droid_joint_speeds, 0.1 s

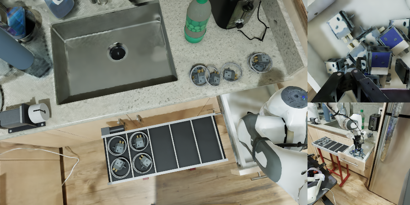R joints -12 34 -7 -113 -7 143 12, 562 -205 -66, -9 -11 -99, 41 90 -14, 58. Camera 444 181 850, 26 5 -97, -4 -100 -6

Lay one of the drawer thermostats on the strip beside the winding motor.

[0.01, 0.00, 0.00, 0.01, 0.00, -0.01, 0.01, 0.39]
